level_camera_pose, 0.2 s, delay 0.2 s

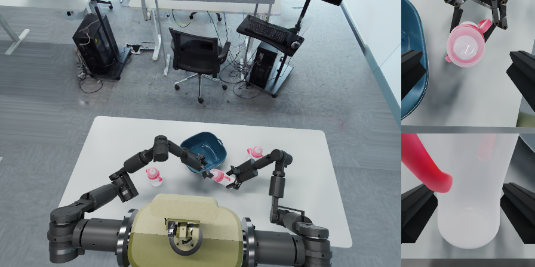R 159 1212 442, -61 78 -9, -2 11 99, 63. L 50 1082 453, 64 77 -7, 30 -34 -89, 78. Camera 1289, 0 85 53, 100 -1 0
R540803361439578491498511599063 L512771363564577493530466411078

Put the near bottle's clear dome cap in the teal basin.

R540803361439578491498511599023 L514773363564576492530465411078
